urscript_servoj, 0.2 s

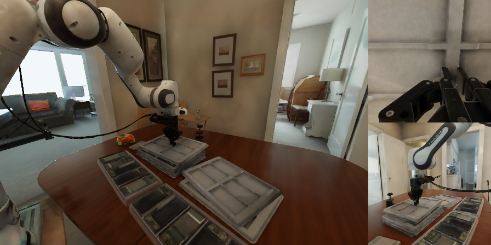R joints -1 35 14 -103 -13 137 10, 646 131 82, 2 0 -100, -17 99 -1, 16. Camera 181 -494 438, 64 72 -29, 74 -67 -2
servoj([-0.0224, 0.6027, 0.2442, -1.8003, -0.2222, 2.3960, 0.1830])
rq_move(209)

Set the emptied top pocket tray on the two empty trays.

servoj([-0.1297, 0.5391, 0.2363, -1.8490, -0.1869, 2.3749, 0.1022])
rq_move(255)
